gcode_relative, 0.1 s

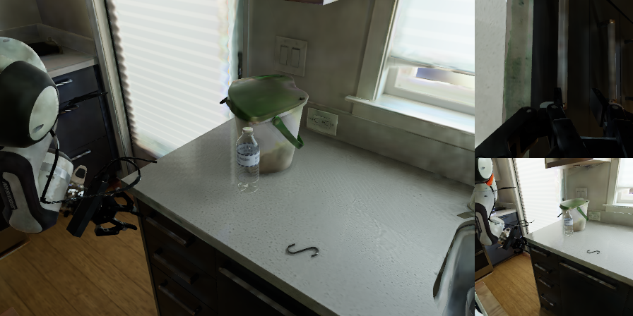R 464 210 -49, 67 -40 -63, -70 -3 -72, 31. Camera 95 -484 638, 63 55 -55, 66 -75 0

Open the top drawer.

G91 G1 X5.7 Y-3.6 Z-2.1 A0.0 B0.0 C0.0 S31.2
